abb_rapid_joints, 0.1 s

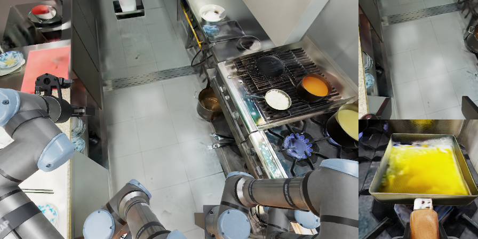R joints -21 -72 156 -217 -66 -25, 81 -720 76, 16 -72 -67, -98 -22 0, 34. L joints -44 -54 -110 -87 71 41, 373 315 424, 46 -1 -89, 2 -100 2, 87. Camera 46 -31 1006, 46 -2 -89, 0 -100 2
T_ROB_R: MoveAbsJ [-20.7,-71.7,156.2,-216.9,-65.9,-24.5], vmax, fine, tool0;
T_ROB_R: g_MoveTo 34.2;
T_ROB_L: MoveAbsJ [-44.0,-54.1,-109.9,-86.6,70.6,41.0], vmax, fine, tool0;
T_ROB_L: g_MoveTo 87.0;

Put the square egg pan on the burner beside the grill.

T_ROB_R: MoveAbsJ [-20.8,-75.1,156.1,-213.7,-65.8,-24.5], vmax, fine, tool0;
T_ROB_R: g_MoveTo 0.0;
